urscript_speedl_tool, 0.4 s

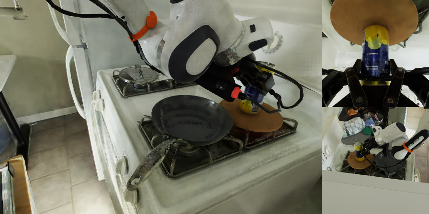R 277 223 480, 67 67 31, -44 3 90, 57. Camera 353, 2 53 85, 100 -3 0

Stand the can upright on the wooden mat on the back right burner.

speedl(in_tool([-0.001, -0.001, 0.000, 0.00, 0.00, 0.00]), a=5)
rq_move(203)
